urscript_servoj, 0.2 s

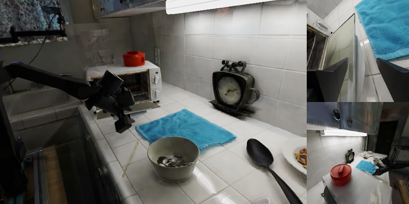R joints -6 93 64 -15 -19 25, 444 9 54, 70 25 -66, -18 -84 -51, 56. Camera 207 -679 400, 42 83 -38, 88 -47 -7
servoj([-0.1071, 1.6274, 1.1097, -0.2615, -0.3323, 0.4366])
rq_move(90)

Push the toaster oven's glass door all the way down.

rq_move(88)
